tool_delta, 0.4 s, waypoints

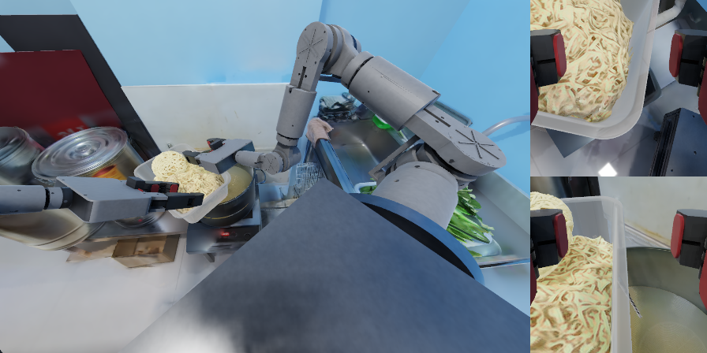R -298 508 597, -71 38 59, 65 6 75, 106. L -279 497 345, 41 73 55, 86 -11 -50, 106. Base. Head -42 50. Camera 876, 0 76 65, 100 0 0

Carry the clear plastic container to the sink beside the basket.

R500500500500500500499 L495529508509490533500 B500500500 E501500
